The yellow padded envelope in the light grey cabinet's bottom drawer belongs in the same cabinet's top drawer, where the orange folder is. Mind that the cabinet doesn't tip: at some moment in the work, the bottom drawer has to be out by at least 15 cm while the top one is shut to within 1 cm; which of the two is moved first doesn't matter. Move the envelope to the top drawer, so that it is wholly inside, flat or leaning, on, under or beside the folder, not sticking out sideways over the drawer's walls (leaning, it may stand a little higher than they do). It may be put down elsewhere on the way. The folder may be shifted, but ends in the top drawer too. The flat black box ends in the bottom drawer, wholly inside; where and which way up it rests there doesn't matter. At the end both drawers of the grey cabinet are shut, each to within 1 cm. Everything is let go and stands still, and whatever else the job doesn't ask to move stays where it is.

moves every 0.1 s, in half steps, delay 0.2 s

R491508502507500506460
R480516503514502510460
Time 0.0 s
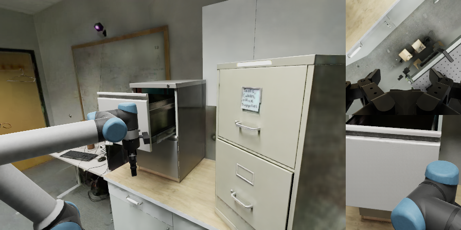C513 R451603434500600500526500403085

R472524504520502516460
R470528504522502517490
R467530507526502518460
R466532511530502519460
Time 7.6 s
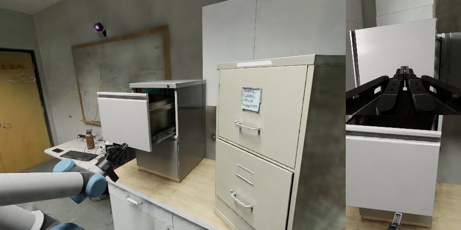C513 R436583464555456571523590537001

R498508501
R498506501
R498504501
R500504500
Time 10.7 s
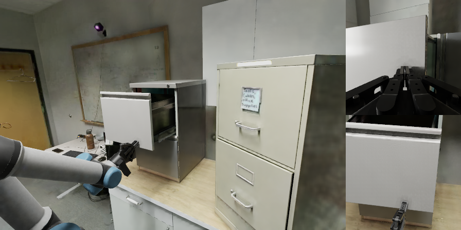C513 R447585479556458571522591536001

R520496525
R519496527
R521496527
R521496527
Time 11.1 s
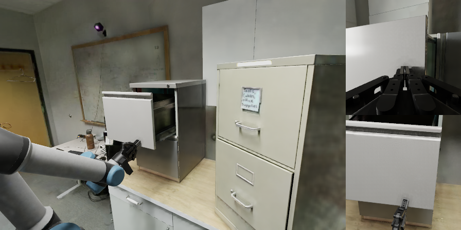C513 R449585482556458571522591536001

R521496527
R521496527
R521496527
R521496527
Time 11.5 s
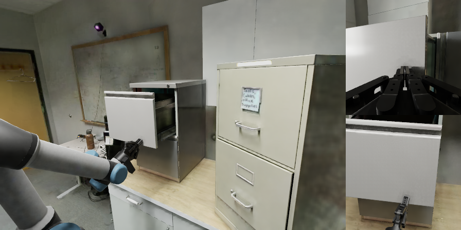C513 R451585485556458571522591536001

R518496524
R518496524
R518496524
R519496527
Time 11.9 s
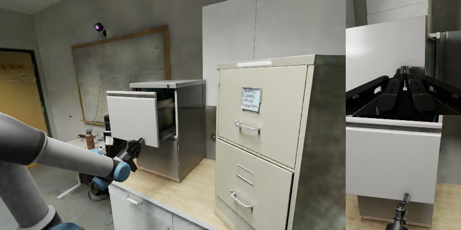C513 R453585488556458571522591536001

R519496527
R521496527
R521496527
R521496527
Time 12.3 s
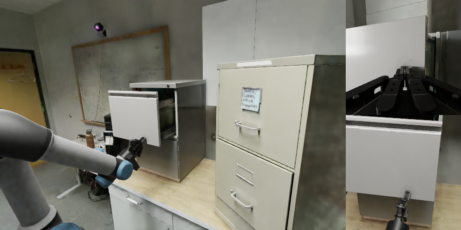C513 R455585491556458571522591536001

R521496529
R521496529
R521496529
R518496524
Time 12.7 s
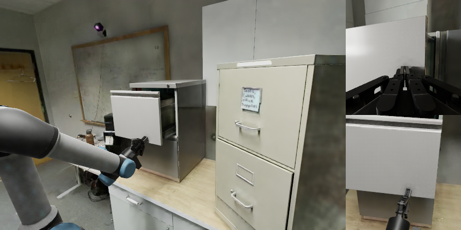C513 R458585495556458571522591536001

R518496524
R518496524
R518496524
R519496527
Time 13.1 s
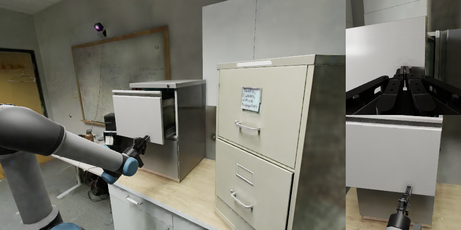C513 R460585498556458571522591536001

R519496527
R519496528
R521496529
R521496529
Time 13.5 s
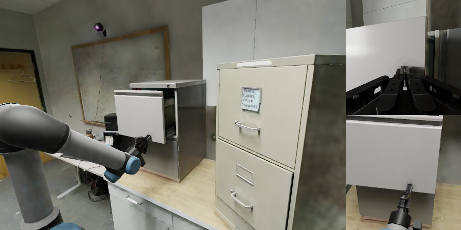C513 R462585501556458571522591536001

R521496529
R519496528
R516496524
R516496524
